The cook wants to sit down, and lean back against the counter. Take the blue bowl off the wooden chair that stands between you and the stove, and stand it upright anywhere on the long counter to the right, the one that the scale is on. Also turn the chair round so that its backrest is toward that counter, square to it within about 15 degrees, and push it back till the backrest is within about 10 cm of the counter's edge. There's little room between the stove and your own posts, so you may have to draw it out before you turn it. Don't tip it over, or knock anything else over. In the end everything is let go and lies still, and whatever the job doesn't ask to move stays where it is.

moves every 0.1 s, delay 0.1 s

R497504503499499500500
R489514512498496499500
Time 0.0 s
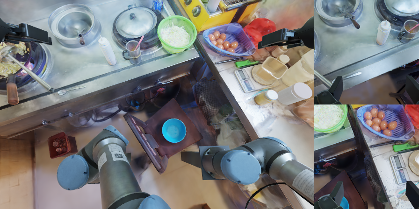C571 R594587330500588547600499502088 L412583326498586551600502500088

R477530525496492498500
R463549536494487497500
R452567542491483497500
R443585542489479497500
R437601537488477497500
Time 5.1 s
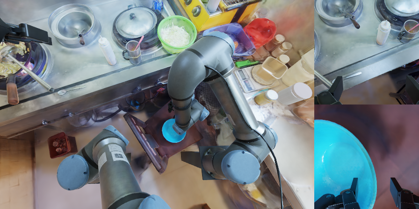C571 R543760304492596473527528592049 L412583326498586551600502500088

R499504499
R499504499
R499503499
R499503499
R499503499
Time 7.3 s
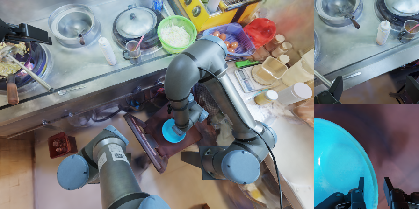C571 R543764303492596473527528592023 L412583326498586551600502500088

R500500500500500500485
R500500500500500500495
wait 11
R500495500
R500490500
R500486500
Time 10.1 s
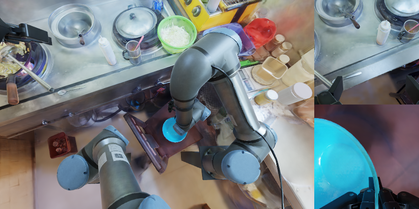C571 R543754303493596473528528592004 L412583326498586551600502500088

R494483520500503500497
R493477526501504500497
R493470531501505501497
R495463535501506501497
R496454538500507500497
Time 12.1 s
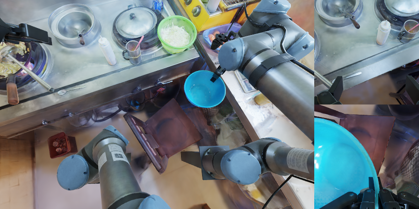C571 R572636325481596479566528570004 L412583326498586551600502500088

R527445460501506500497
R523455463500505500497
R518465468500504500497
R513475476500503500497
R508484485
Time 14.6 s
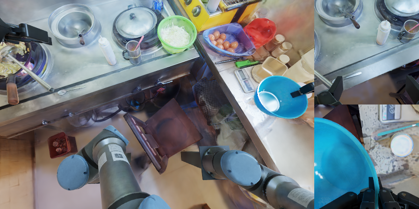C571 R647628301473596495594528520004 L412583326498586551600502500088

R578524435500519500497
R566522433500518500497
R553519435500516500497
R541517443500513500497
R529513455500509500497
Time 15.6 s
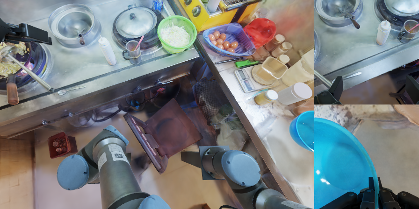C571 R684641263473596504595528486004 L412583326498586551600502500088

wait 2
R500507500 L505503497500499500477
R500513500 L509505495499498500477
R500512500 L508505495499498500478
R500512500 L508505496499498500495
R500513500 L509506494499497499500
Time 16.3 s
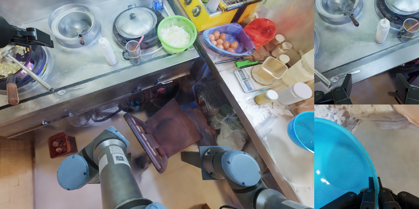C571 R685644263473596504595527486004 L414585325498587550600502502065

R499512499 L509505495
R499512499 L509505495499498500500
R499513499 L510506495499498500500
R499511499 L508505495
R499512499 L508504495500497500500
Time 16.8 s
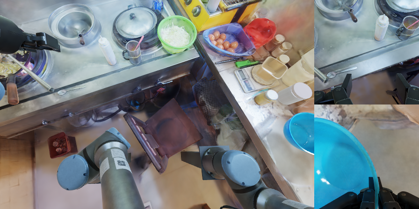C571 R685649263473596504595527487004 L418587323496587549600501506065

R500513500 L510506494500497500500
R500512500 L509505495
R499512500 L508505495499498499500
R499513499 L509505495499498500500
R499512499 L509505495
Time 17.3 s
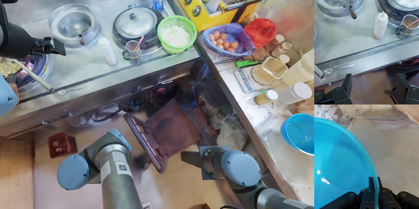C571 R685654263473596504595527487004 L422589321495588548600501510065

R499512499 L509505495499498500500
R499513500 L508505495499498499500
R499512499 L508505495
R500510500 L508505495499498500500
R499510499 L508505495
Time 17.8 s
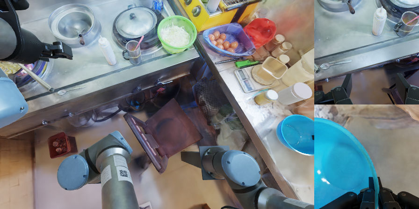C571 R685659263473596504595527487004 L426591318494588546599500512065

R499512500 L509505495499497500500
R499510499 L507505496
R499509500 L508504496
R499509499 L507505496500498500500
R499508499 L506503496
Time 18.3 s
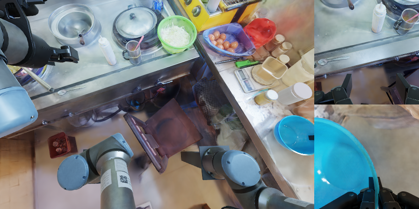C571 R685663263473596504595527486004 L429593316493589545599500515065

R499507499 L505504497
R499505499 L505503497499499500500
R498505499 L505503497
R499505499 L505502497
R499505500 L504502498500499500500
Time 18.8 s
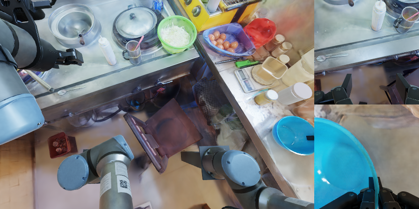C571 R685665263473596504595527487004 L431595315492589544598500518065

R499504500 L504502498
R498503499 L502502499
R498503499 L502501498
R499503500 L502502498500499500500
R499503500 L503501498
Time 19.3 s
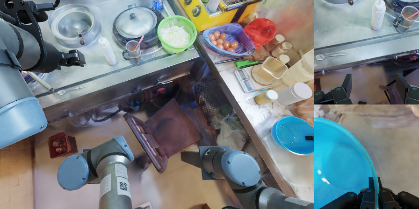C571 R685666263473596504595527487004 L433595314491589544598500519065

R499503500 L503502499
R498503499 L503501499
R499503499 L502502499499499500500
R499503499 L502502498
R499503500 L502502498
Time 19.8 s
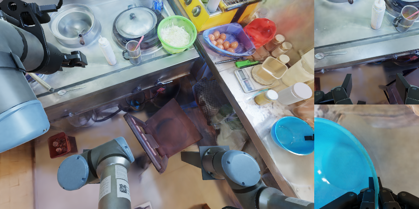C571 R685667263473596504595528486004 L434596314491589544598500520065

R499503500 L502501499
R499503500 L503501499
R499503499 L503502499
R498503499 L502502499500499499500
R498502499
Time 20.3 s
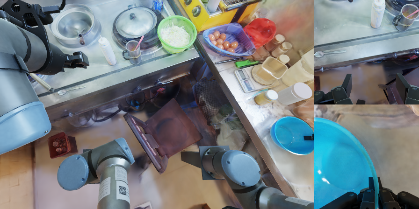C571 R685668263473596504595527487004 L435597313491590543598500520065

R499501500
R499501500
hold
R499501500499500500540 L505503497499499500500
R499500500499500500540 L510505494499498500500
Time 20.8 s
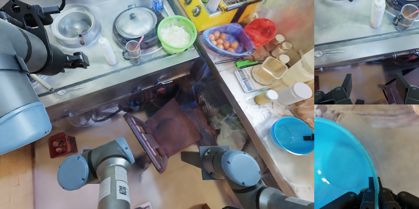C571 R685668263473596504595528486004 L435597313491590543598499521065

R499500500500500500539 L513507492499497500500
R499500499500500500526 L512508493499496500500
R502494499500500500514 L512508493499496500500
R504488499 L513508493499497500500
R505483500 L513508493499497499500
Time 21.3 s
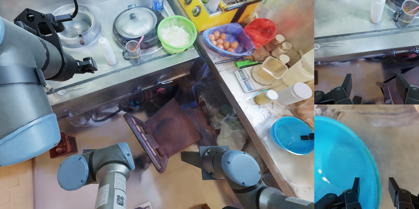C571 R685668263472596503595528486044 L440600310489590541596500526065

R505484500 L513507493499497499500
R506484500 L512507493499496499500
R506484499 L513507493499497500500
R505483499 L512508493498496500500
R504483499 L513508493498497500500
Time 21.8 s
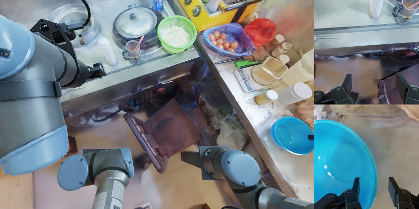C571 R687660263472596503595528486044 L447604306488591539595499531065

R504483500 L512508493498496499500
R504483500 L513508493499497499500
R503482500 L512508493499497500500
R502483500 L512509493499497500500
R501488500 L508505496
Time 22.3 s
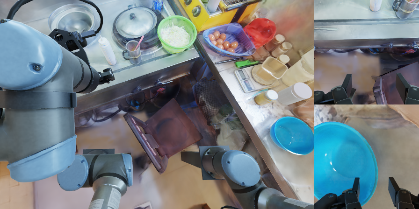C571 R688653263472596503595528486044 L452607303487592537593499536065

R501490500 L508505497499498500500
R501489500 L507504497499498500500
R501488500 L509505496
R501489500 L507505496499498500500
R501490500 L507505496499498500500
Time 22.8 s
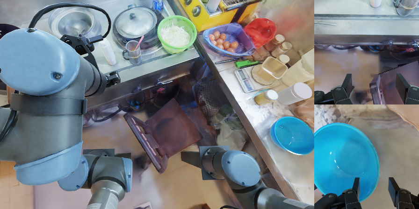C571 R688650263472596503595528486044 L455609301486593535592499539065

R501490500 L506505496
R501491500 L506504497499498500500
R501492500 L506504497
R501492500 L505503498
R501493500 L504502498500499499500
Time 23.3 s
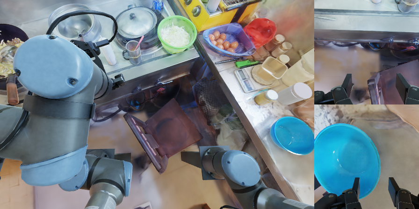C571 R688646263472596503595528486044 L458611300485593534591500541065

R501493500 L504502498
R501494500 L504502498
R500494500 L504502498500499500500
R500495500 L502502499
R501495500 L502502499
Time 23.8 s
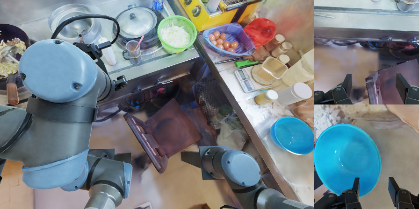C571 R688644263472596503595528486044 L460611299485593534590499543065

R501495500 L502502499
R501495500 L503502499499499500500
R501496500 L502502499
R501496500 L502502499
R501496500 L502501499
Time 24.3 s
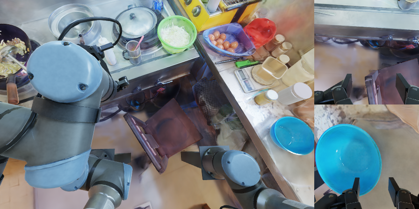C571 R688643263472596503595528486044 L461612298485593532590499544065

R500496500 L503501499
R501495500 L502501499
R501495500 L502501500500499500500
R501495500 L502502500
R501496500 L502502499
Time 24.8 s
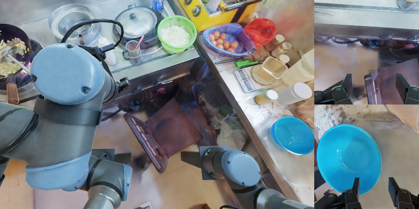C571 R688641263472596503595528486044 L462613298485593532590499544065

R501496500 L502501499
R501497500
hold
hold
hold
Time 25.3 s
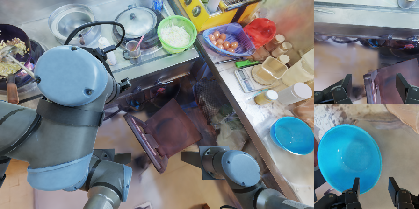C571 R688641263473596503595528486044 L463613297485593532589499545065

L502501500
L508504498499499499500
L518509494498499498500
L528514489498499497500
L536519483497499497500
L542524477497498497500
L546527471496498497500
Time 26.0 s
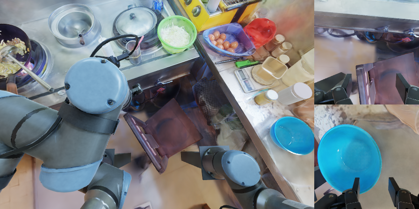C571 R688640263473596503595528486044 L473619293488595529589497546065

L549530463496498497500
L548531456496498498500
L547533448496497499500
L543534443496497500500
L538535438497497501500
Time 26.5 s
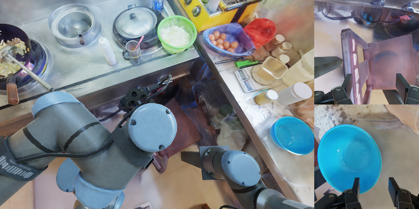C571 R688640263473596503595528486044 L494632274489597523587498550065

L531535435497498501500
L524533433499498502500
L517531435499497502500
L511529438500497502500
L505526445501498502500
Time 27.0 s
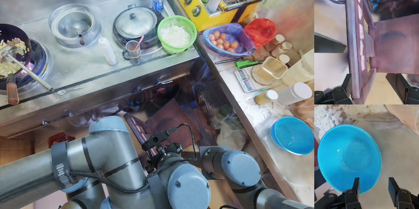C571 R688640263473596503595528486044 L506647245486597520585501553065

L500522451501499502500
L498518460502499502500
L497514470
L498509481
L499504492
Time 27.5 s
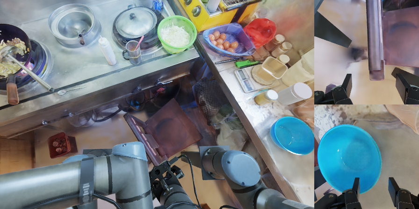C571 R688640263473596503595528486044 L506655226483596521583502555065

L500501498
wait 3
R498500504
R491498515
R480495533499498501500
R468492549498496501500
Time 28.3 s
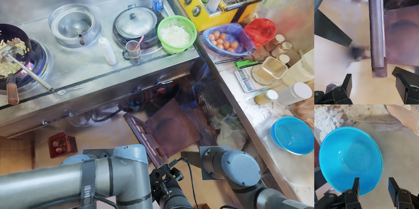C571 R687640266473596503595527486044 L506656225483596521583502555065

R455490561496495501500
R442489567496495501500
R430488569495494501500
R419487567495493500500
R410487561494493499500
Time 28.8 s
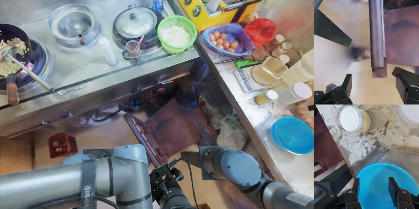C571 R664634293472596496596528493044 L506656225483596521583502555065

R404487551495493499500
R401488540494493499500
R401489528494493499500
R404491517494493498500
R411492507495493498500
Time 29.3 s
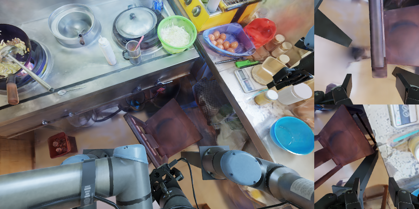C571 R621629313475596484597526501044 L506656225483596521583502555065

R421493499496494498500
R433495494496495498500
R446497491497496498500
R461498491497496498500
R476499493
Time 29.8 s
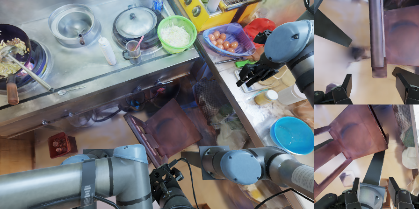C571 R590625313480595477597522508044 L506656225483596521583502555065

R489500496
R497501498
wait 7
R495501503
R483502509499498499500
R464505518497495499500
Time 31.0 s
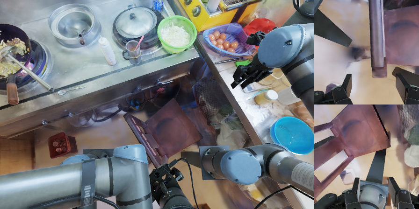C571 R584625312481595475597522509044 L506656225483596521583502555065

R443507524495491498500
R423511526494489497500
R404515522494487495500
R389521514494486494500
R377525500494485493500
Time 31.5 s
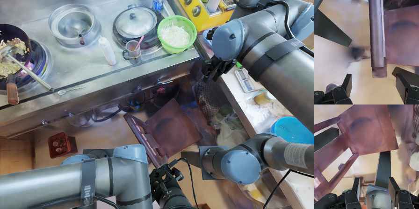C571 R554630321490593465596518522044 L506656225483596521583502555065

R372530484495485492500
R371533468496485491500
R378535454497485490500
R389535443498486490500
R405534438499487491500
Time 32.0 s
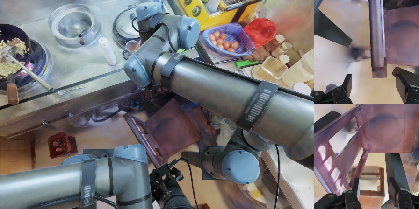C571 R499644310512590459590508543044 L506656225483596521583502555065

R424531440500489493500
R444524450500492495500
R466515467500495497500
R485507485
R495502497
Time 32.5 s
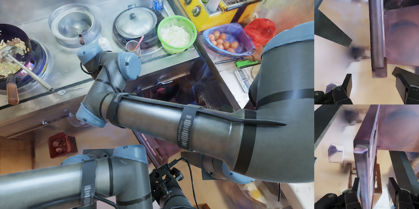C571 R471656287526588461583500555044 L506656225483596521583502555065

hold
hold
hold
R498506499500500500520 L500506500500499500500
R498512498500500500520 L501512501
R498516497500500500518 L501516501501499501500
